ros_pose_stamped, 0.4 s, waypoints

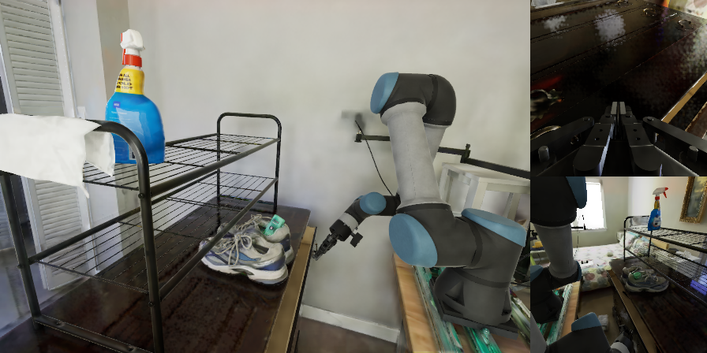R 400 -192 -84, 51 63 -59, -8 72 69, 1. Camera 308 691 447, 33 -91 -26, -94 -35 5
pose: {position: {x: 0.3996, y: -0.1919, z: -0.0839}, orientation: {x: 0.060, y: 0.890, z: 0.370, w: 0.259}}
gripper: {position: 0.0011}

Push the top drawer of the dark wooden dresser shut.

pose: {position: {x: 0.4257, y: -0.1913, z: -0.0845}, orientation: {x: 0.089, y: 0.873, z: 0.387, w: 0.285}}
gripper: {position: 0.0000}
